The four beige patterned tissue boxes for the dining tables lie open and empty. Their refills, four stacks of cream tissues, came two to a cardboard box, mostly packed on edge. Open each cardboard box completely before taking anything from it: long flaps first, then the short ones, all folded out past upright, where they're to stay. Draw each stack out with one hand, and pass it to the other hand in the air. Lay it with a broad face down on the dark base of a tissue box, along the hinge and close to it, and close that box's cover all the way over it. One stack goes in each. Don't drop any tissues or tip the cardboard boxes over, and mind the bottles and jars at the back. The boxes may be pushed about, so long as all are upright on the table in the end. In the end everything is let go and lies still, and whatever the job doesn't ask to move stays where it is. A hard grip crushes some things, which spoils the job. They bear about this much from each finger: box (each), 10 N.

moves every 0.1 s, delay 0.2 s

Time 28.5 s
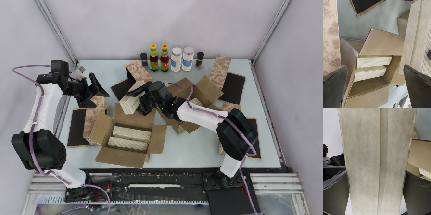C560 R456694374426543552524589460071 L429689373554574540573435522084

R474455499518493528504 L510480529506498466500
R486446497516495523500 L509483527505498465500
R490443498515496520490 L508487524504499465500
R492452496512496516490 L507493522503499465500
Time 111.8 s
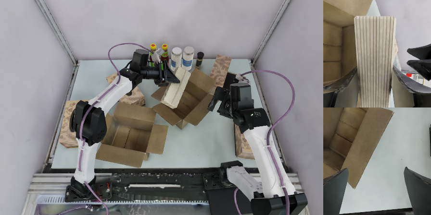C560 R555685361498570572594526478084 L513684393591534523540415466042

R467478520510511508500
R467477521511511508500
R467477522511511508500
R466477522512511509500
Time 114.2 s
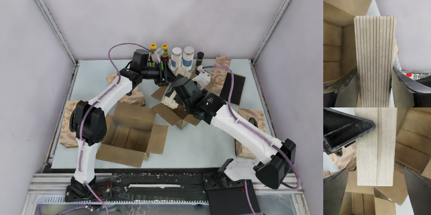C560 R514676372492556582585547476084 L513684393591534522540415466042

R504502506503504500500
R503502505502504500500
R502501504
R501500503
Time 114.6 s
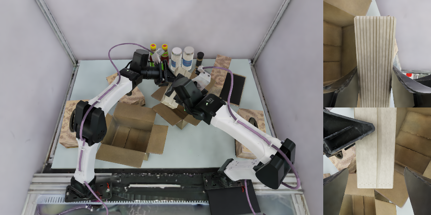C560 R514677373494555583584547475084 L513684393591534522540415466042

hold
hold
hold
hold
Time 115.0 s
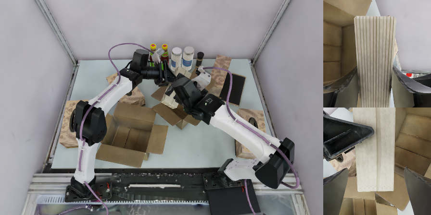C560 R514677374496554584584548474084 L513684393591534522540415466042

R498504502
R496507506
R494510507
R494512507
R495508505
R497502503
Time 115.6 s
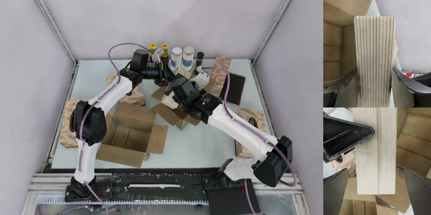C560 R513680376496555584584547473084 L513684393591534522540415466042

R498499502
R499498501
hold
hold
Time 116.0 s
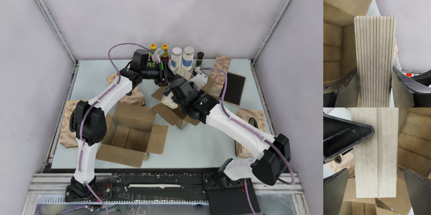C560 R512680376496554584584547473084 L513684393591534522540415466042

R499503502
R497506503
R495511504
R494514505
R493515506
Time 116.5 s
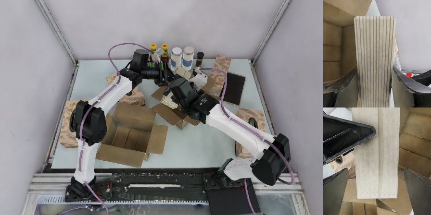C560 R512681377496554584584548474084 L513684393591534522540415466042

R493512506
R493509506
R495505504
R496505503
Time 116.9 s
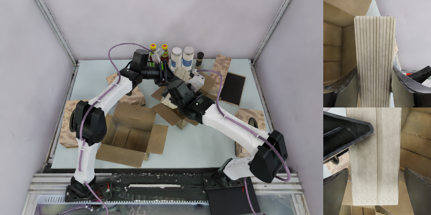C560 R510686378496555584584547473084 L513684393591534522540415466042

R496507503
R496509503
R496510504
R497507503
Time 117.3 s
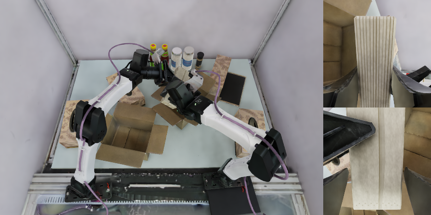C560 R509687379496554584584548474084 L513684393591534522540415466042

R497503502
R498501501500499500492
R499501500500499500492
R499501500499499500484
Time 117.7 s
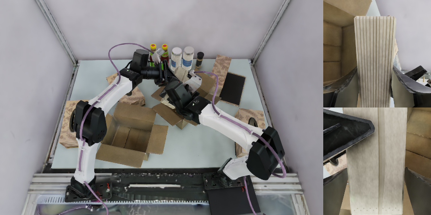C560 R508689380496554584584548474083 L513684393591534522540415466042

R500502500499499500486
R500502499499499500489
R499501500499499500493
R499501500499499500494
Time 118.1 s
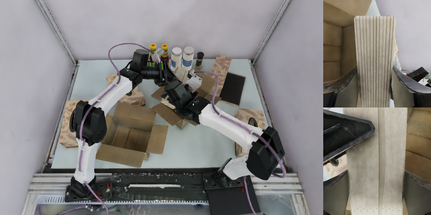C560 R509689380496554584584548474070 L513684393591534522540415466042

R499501500499499500494
R499501499499499500504
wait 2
R499501500500499500490
R499501499500499500504 L500500500500500500518
L500500500500500500518
L500500500500500500515
R501495501 L499502501
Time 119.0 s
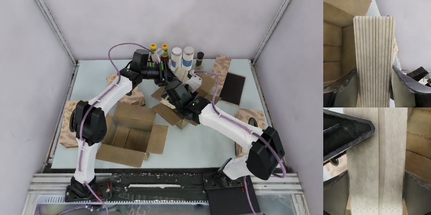C560 R508690380495555583584547474070 L513684393592533522539415465058

R501495501 L499502501
R501495501 L499502501
R501495501 L499502501
R501495501 L487494504
R501495501 L475487508
R501496501 L466480510
R516493503500501500490 L461476512
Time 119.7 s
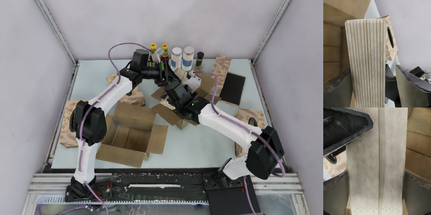C560 R508690380495556583584547474070 L513684393592533521539415465059

R530490504499502500490 L461476512
R543488506498502499504 L466480507
R548486506497501499500 L470486504
R544487505497498499500 L479495501498502502500
